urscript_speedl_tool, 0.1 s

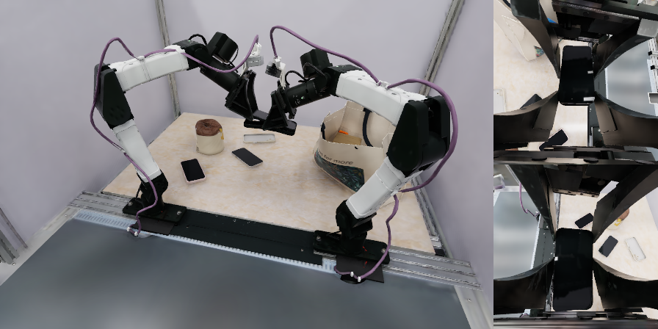R 62 368 756, -88 43 21, 24 2 97, 75. L 20 350 771, 83 49 -27, -21 -16 -96, 72. Camera 668, 0 57 82, 100 0 0

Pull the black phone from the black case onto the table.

speedl(in_tool([-0.004, -0.002, 0.003, 0.00, 0.00, 0.00]), a=5) # right
rq_move(77) # right
speedl(in_tool([-0.003, 0.006, -0.002, 0.00, 0.00, 0.00]), a=5) # left
rq_move(85) # left
